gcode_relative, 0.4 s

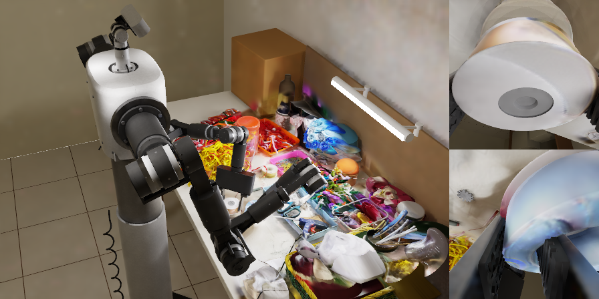R 397 -200 141, -26 44 -86, -86 -51 0, 19. L 331 -75 64, -23 -22 -95, 68 -73 1, 68. Camera -253 -1453 1342, 31 77 -56, 93 -37 0

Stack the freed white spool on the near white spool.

T1 G91 G1 X0.0 Y0.0 Z0.0 A0.0 B0.0 C0.0 S5.8
T2 G91 G1 X-2.6 Y-3.3 Z-7.5 A-0.5 B0.0 C0.3 S80.0
